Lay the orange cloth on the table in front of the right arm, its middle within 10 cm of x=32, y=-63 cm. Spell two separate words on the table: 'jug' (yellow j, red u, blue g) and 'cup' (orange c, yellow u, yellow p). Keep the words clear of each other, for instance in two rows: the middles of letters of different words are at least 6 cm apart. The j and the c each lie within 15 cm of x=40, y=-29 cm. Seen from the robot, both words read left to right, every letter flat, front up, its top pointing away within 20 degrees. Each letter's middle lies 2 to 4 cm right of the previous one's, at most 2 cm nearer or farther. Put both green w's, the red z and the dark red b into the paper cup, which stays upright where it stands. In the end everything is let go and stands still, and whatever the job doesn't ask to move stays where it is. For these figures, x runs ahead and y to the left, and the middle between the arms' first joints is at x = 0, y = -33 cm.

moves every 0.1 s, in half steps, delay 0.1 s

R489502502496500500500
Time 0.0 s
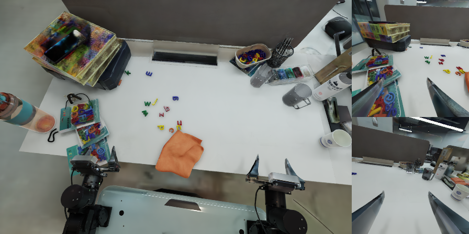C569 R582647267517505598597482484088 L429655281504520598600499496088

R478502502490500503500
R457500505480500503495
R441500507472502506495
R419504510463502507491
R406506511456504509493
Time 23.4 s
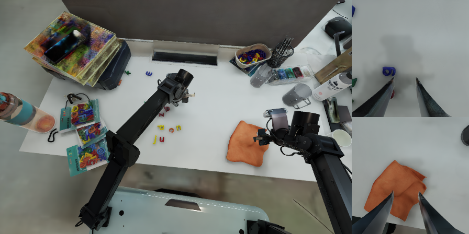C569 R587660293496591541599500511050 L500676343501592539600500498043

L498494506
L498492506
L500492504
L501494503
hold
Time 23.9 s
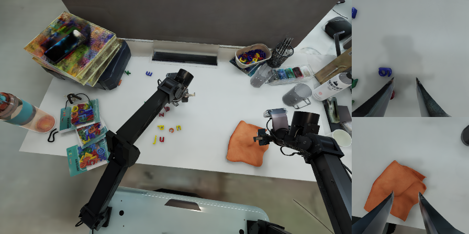C569 R587660293496591541599500511050 L500676344500591540600501499043

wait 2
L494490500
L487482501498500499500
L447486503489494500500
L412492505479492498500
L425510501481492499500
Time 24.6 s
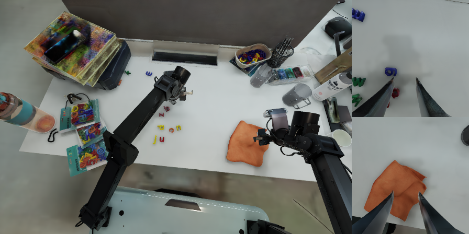C569 R587660293496591541599500511050 L494674345499593538600501500043

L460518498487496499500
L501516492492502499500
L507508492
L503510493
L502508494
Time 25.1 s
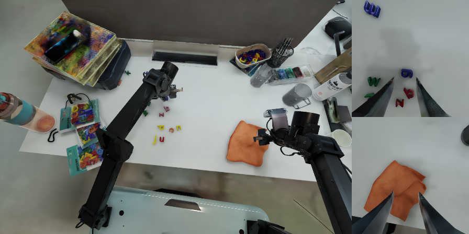C569 R587660293496591541599500511050 L486675346498595532600501504043

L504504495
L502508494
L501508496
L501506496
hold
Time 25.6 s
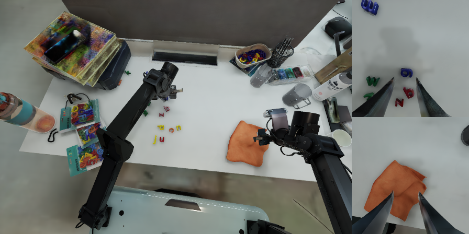C569 R587660293496591541599500511050 L486675345498595531600501504043

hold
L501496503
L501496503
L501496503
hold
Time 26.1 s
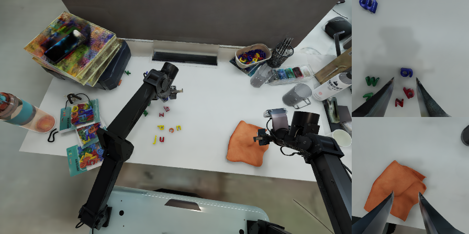C569 R587660293496591541599500511050 L486676345498595530600501503043

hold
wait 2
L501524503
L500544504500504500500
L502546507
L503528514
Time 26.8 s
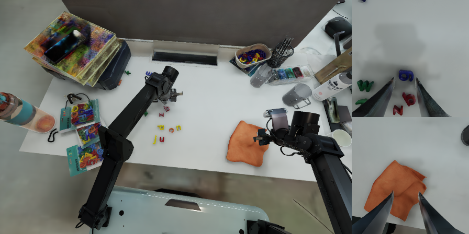C569 R587660293496591541599500511050 L486682344498596528600502502043

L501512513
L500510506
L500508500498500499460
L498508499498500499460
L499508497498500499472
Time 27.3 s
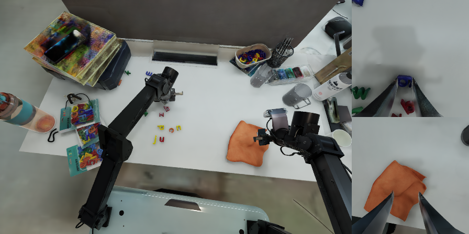C569 R587660293496591541599500511050 L486683346499595532600501502029

L499508497498500499472
L500492496497500501472
L499476491
L498462489
L500456489
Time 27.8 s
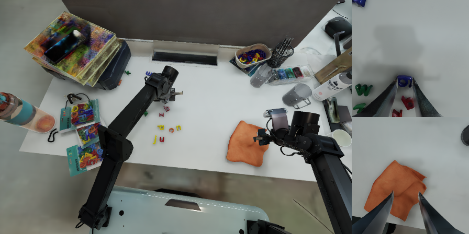C569 R587660293496591541599500511050 L486680345499595530600501501029

L498466493
L498486495
L498494499
L498494499
L498496499
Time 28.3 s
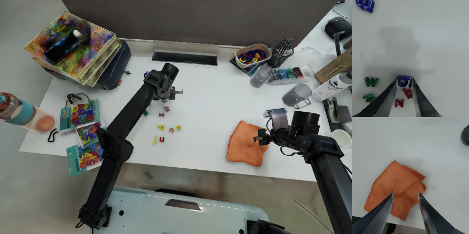C569 R587660293496591541599500511050 L486676344499595530600501501029

hold
L500490504
L500494504
L499496502
hold
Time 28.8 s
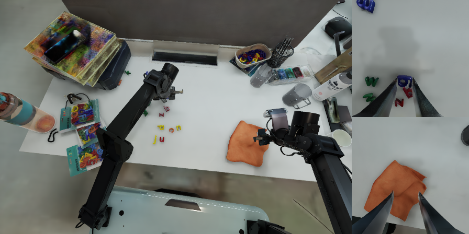C569 R587660293496591541599500511050 L486676344499595530600501501029

hold
L500498489497510501490
L502498477497520503490
L509496450494546504490
L515494428490566503490
L522494416491582501490
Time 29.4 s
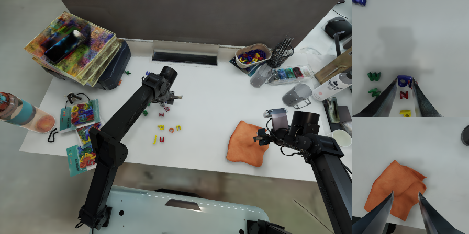C569 R587660293496591541599500511050 L486676337501597526599504484029

L520498414493586502490
L519502411496588500490
L519502411496590499490
L519502411498590495490
L518504408498590493490
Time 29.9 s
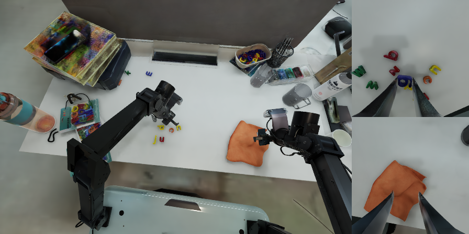C569 R587660293496591541599500511050 L487675314514598515568501427029

L518504408502590490490
L521506407503590486490
L519522417505580487490
L518538425505572487490
L514542458504544491490
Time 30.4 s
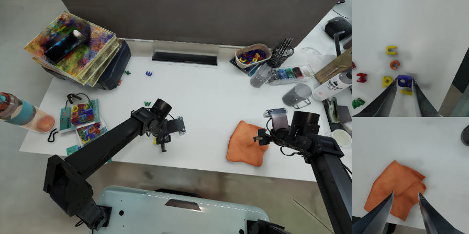C569 R587660293496591541599500511050 L489677293526597502510500400029

L514536486501520492490
L511522500500506494514
L506514496497504497509
L504508495494502498507
L504508495494502498500
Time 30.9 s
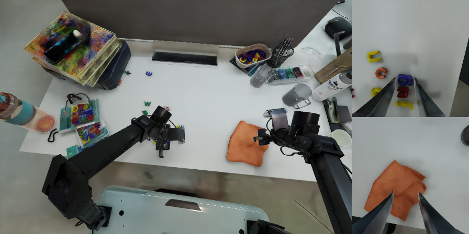C569 R587660293496591541599500511050 L490682290529596502497503400038

L505506493494502498500
L505506493
L502504494
L501502496
hold
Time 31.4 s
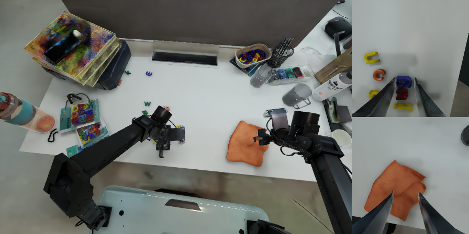C569 R587660293496591541599500511050 L490683290530595499496501400038

hold
hold
L500484500
L500468500
L504448517502500511500
L506436534501500524500
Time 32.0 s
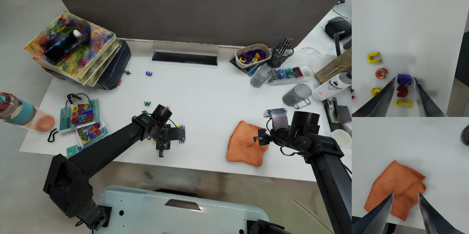C569 R587660293496591541599500511050 L491679290529596499496500400038

L505466547502500539500
L499502547498500549500
L495522535498500540500
L492524521498498527500
L492512510501498515500
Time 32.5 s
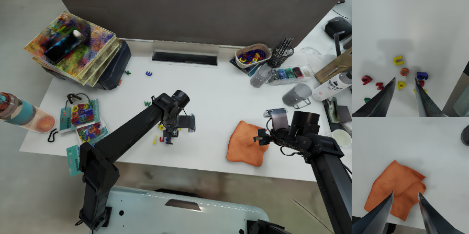C569 R587660293496591541599500511050 L494676302503600499494499400038

L495504502502498507500
L496498500
L496498500
L496498500
L496498500
hold
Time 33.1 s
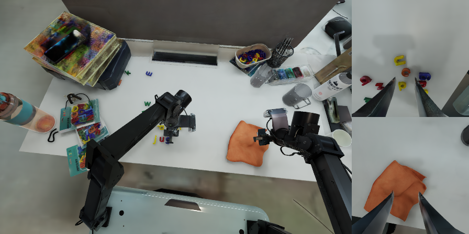C569 R587660293496591541599500511050 L493676302500600499494499400038

hold
hold
hold
hold
hold
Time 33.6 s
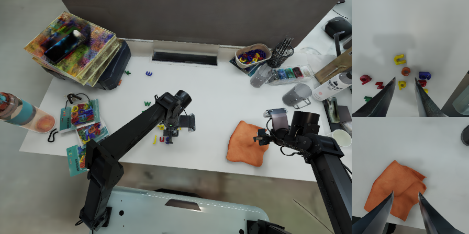C569 R587660293496591541599500511050 L493676302500600500495500400038

hold
L499520502500504500500
L499540502502508501500
L500544504502506501500
L504540506
L504526506
L501514503
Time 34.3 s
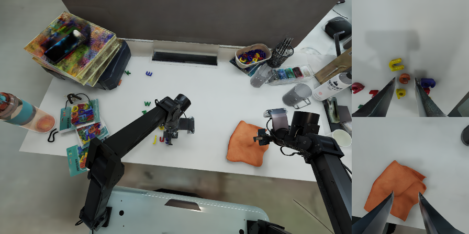C569 R587660293496591541599500511050 L492683302499600500493500400038

L501506503500502500462
L501504503500502500462
L500504500500502500478
L500504500500502500480
L500488500500502500480
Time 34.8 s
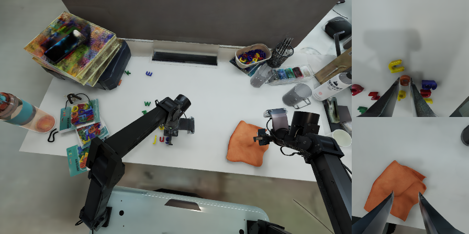C569 R587660293496591541599500511050 L493683302499600501492501400021

L500472500498500499480
L500460500
L501456498
L499472497
L499488497
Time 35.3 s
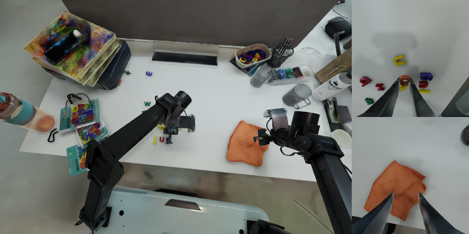C569 R587660293496591541599500511050 L493677302499600500492500400021

hold
hold
hold
L505496498501488498490
L508496495500476500490
L516494487500450500490
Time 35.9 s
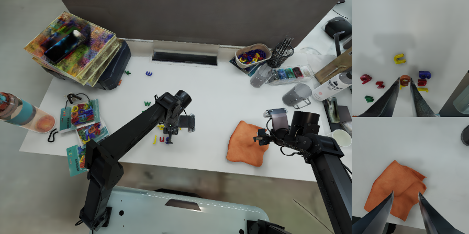C569 R587660293496591541599500511050 L493676302499600500496500400021

L521494480498428499490
L521498478498414499490
L521498478499408497490
L521500478499408497490
L523500479499406497490
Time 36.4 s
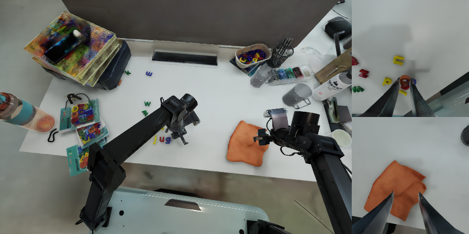C569 R587660293496591541599500511050 L498675297499600500551500414021

L525500480499406497490
L523500479498406499490
L523500479500406500490
L523502479500406500490
L522508481498406499490
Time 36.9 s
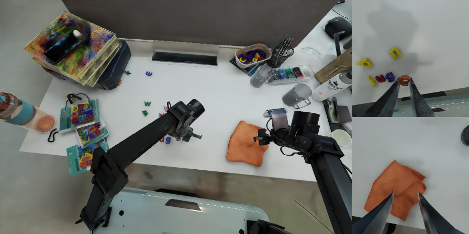C569 R587660293496591541599500511050 L505674292500600499597500476021

L521512480498406499490
L520524482498412499490
L520536482500420500490
L514542492500450500490
L506544500502476501490
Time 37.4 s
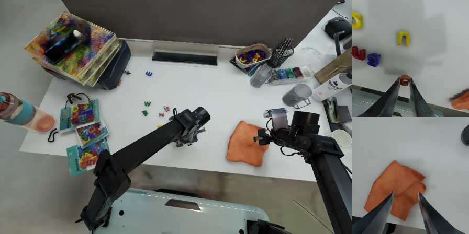C569 R587660293496591541599500511050 L510678288501600499595500532021

L500532504501492503514
L499516504501498503509
L499508504501498503506
L499506504
L499506504
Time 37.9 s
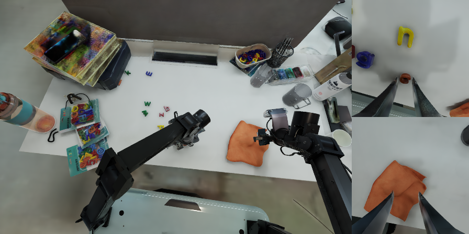C569 R587660293496591541599500511050 L510682288501600499592500539029

L497506503
L497506503
L499504504
hold
hold
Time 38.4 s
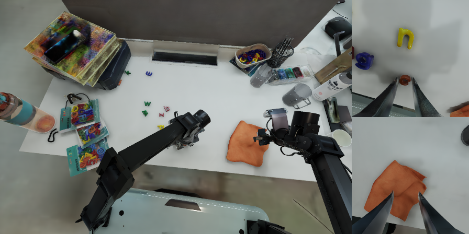C569 R587660293496591541599500511050 L510683289500600499592501539029

hold
hold
L500482500
L500464500
L487448523500480500500
L474436546500460500500
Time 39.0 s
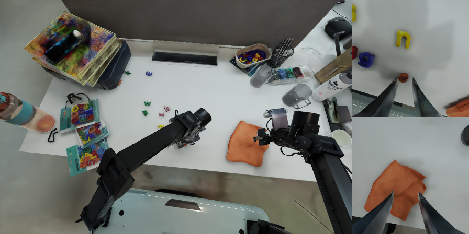C569 R587660293496591541599500511050 L511679290501600500591499541029

L461462568497442501509
L456496575497434503509
L467520554495448502505
L479522533497464501500
L496514511498484499500
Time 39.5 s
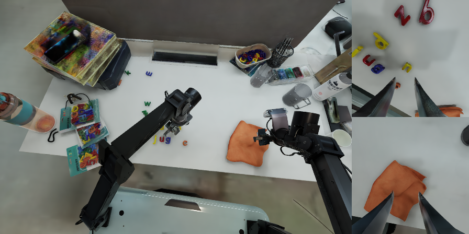C569 R587660293496591541599500511050 L503675306500600501567499574038

L501506503
hold
hold
hold
L504520500
L504540501
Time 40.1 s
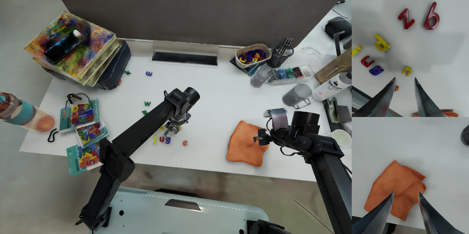C569 R587660293496591541599500511050 L502676307500600500564500577038

L504546501
L504540501
L502522501
L500508500
L500504500500500500463
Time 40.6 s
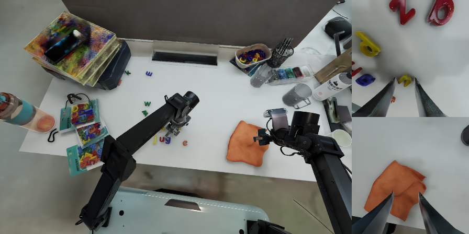C569 R587660293496591541599500511050 L503683307500600500564500577038

L500502500500500500463
L502502501500500500477
L502502501500500500477
L500486500500500500477
L498470499
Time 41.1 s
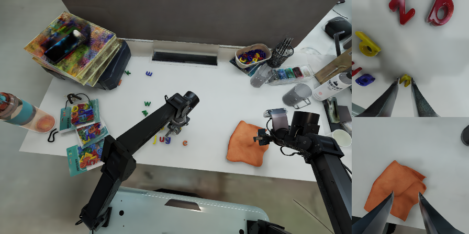C569 R587660293496591541599500511050 L503683308500600500563500577024

L499458497
L496456494
L496472494
L496488494
L498494495
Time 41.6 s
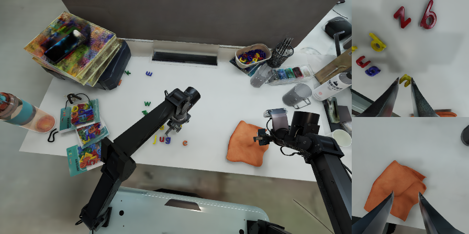C569 R587660293496591541599500511050 L503676308500600501563499577024

L499494497
L499494497
L501496498
hold
hold
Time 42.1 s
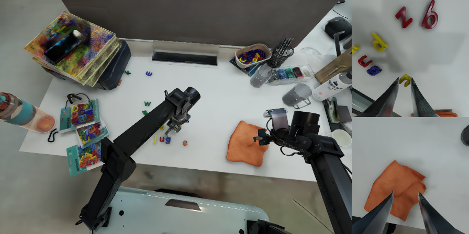C569 R587660293496591541599500511050 L503676308500600500564500577024

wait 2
L501496498500512500490
L504496495500524500490
L508496490502552501490
L512496485502572501490
L513496483502586501490
L511498483501590503490
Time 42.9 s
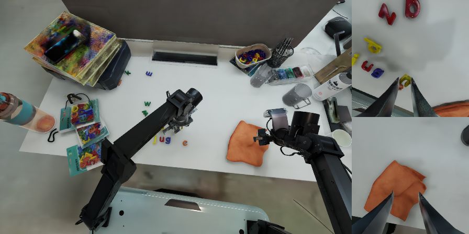C569 R587660293496591541599500511050 L505675305500600500585500552024

L511500483501592503490
L511500483501592503490
L511500483501592503490
L511502483501594503490
L511502483501594503490
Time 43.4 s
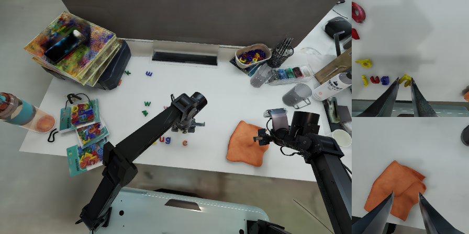C569 R587660293496591541599500511050 L508674300500600500599500485024

L512502485502592501490
L512500485502592501490
L514500486502592501490
L515502484502592501490
L515502484502594501490
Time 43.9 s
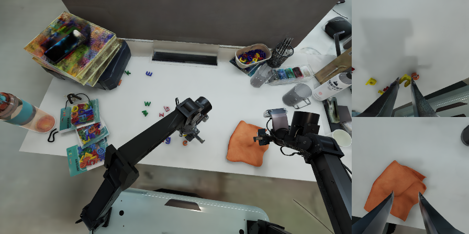C569 R587660293496591541599500511050 L510674295499600500565500424024

L514502486502594501490
L514502486503592499490
L514504486503592499490
L516504487503592499490
L516504487503592499490
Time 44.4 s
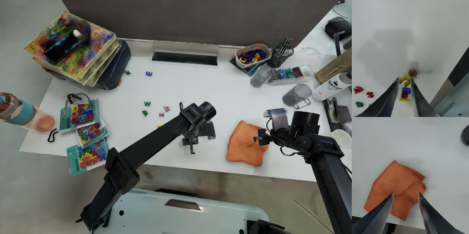C569 R587660293496591541599500511050 L512675291500600500492500400024

L517506485502592501490
L517508485502594501490
L517512485502594501490
L514522486502586501490
L513530488503580499490
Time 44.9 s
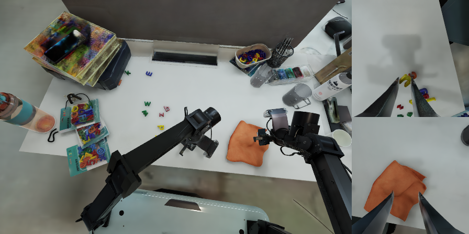C569 R587660293496591541599500511050 L514676288499600500434499425024

L511536494503552499490
L508536501501524498490
L506524502501508498514
L502516501501502498509
L502510501500502500506
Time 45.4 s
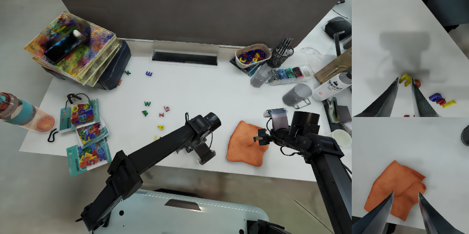C569 R587660293496591541599500511050 L515682287500600501416500446030

L502506501
L502504501
L500506500
L500506500
L500504500
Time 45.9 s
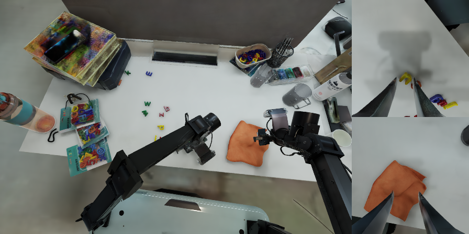C569 R587660293496591541599500511050 L515682287500600501415501447033

hold
hold
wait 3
L500480500
L500462500
L463448518
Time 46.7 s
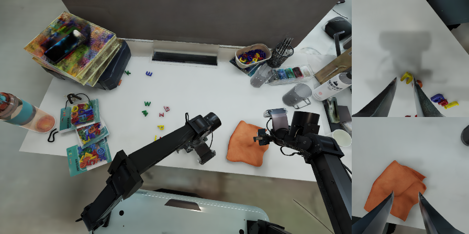C569 R587660293496591541599500511050 L516680288501600502415502447033

L424442535
L392458557
L383480564
L386500563500504500505
L394504564503506499505
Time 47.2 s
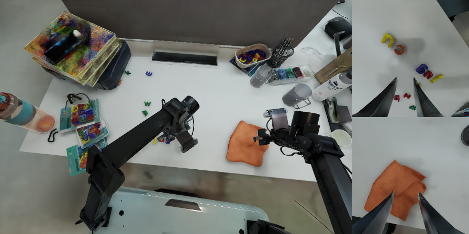C569 R587660293496591541599500511050 L494674298499600499416499446034

L424508546503506499500
L452512531
L482506512
L496498505
L503494499
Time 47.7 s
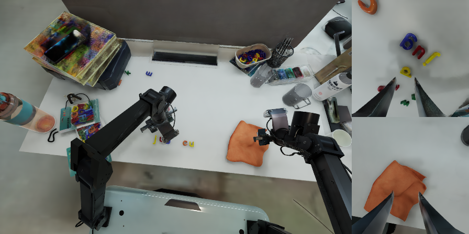C569 R587660293496591541599500511050 L480677307499600500415499447037

L501494498
L501496498
hold
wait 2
L501520503
L502540507500502500500
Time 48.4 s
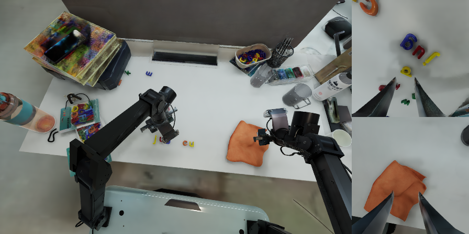C569 R587660293496591541599500511050 L480677307500600500415500448037

L502546507
L500546504
L499526504
L499512504
L497504501500500500463
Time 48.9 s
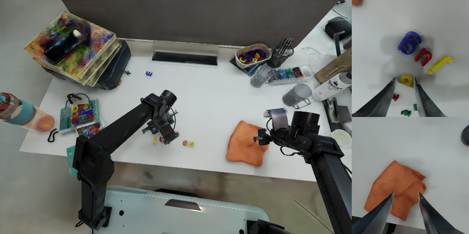C569 R587660293496591541599500511050 L480683307500600501414500449037

L497502501499500502463
L497504501497500501478
L497502501497500501478
L496490499497500501478
L496474499
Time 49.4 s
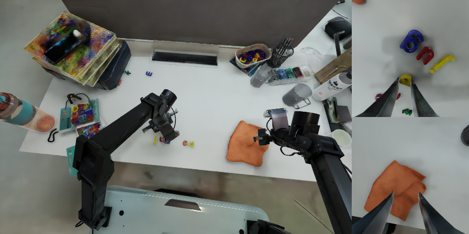C569 R587660293496591541599500511050 L481683308501600501414501449023

L496462499
L497458497
L497472497
L498486499
L498496499
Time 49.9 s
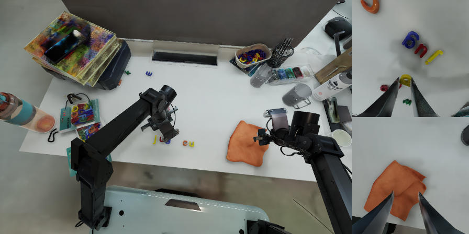C569 R587660293496591541599500511050 L481676308500600500414501449023

hold
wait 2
L511496494500488500490
L524494488500476500490
L552494475501450498490
L569496465498428499490
